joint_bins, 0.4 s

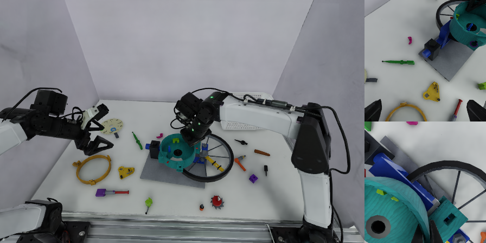R joints 54 118 106 -58 9 16, 299 -27 148, 32 18 -93, 59 -81 4, 8. L joints -5 58 50 -45 34 37, 250 283 213, 44 -60 -67, -81 -59 0, 95. Camera -174 11 666, 75 0 -66, 2 -100 2

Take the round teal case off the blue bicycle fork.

116 140 148 119 115 122 0 128 128 128 128 128 128 253
